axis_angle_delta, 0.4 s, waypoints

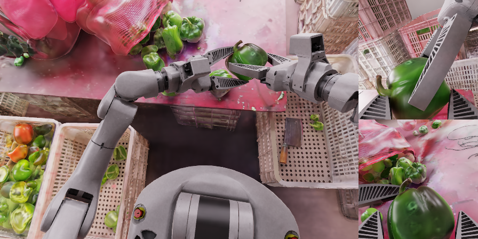R 640 -58 192, 57 58 -59, 51 -81 -30, 118. L 629 -30 182, 45 -82 -34, -88 -34 -34, 93. Camera 269 19 772, 28 17 -94, 15 -98 -13

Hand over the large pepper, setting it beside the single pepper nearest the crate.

right position: 0.0 0.0 0.0; rotation: -0.41 -0.77 -0.50 0.1; gripper: 11.9
left position: 0.2 0.2 0.0; rotation: -0.21 0.14 0.97 0.4; gripper: 8.8
